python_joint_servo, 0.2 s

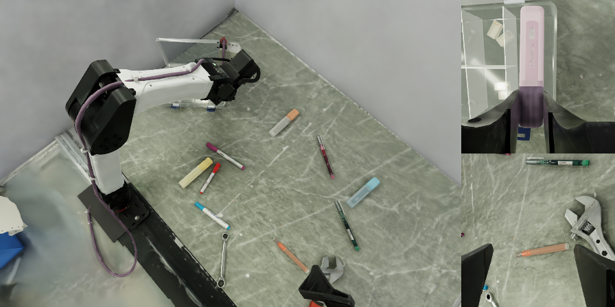R joints 20 34 25 -20 8 38, 239 -220 142, 86 17 -48, -12 -86 -50, 89. L joints -6 114 81 -34 -37 -37, 435 343 60, 39 55 -74, 67 -72 -18, 23. Camera 162 4 748, 21 22 -95, 72 -69 0
right.servo_j([0.347, 0.601, 0.431, -0.348, 0.141, 0.672])
right.gripper.move(0.089)
left.servo_j([-0.102, 1.986, 1.406, -0.587, -0.641, -0.653])
left.gripper.move(0.023)

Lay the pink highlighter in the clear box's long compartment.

left.servo_j([-0.110, 1.980, 1.298, -0.480, -0.669, -0.622])
left.gripper.move(0.012)
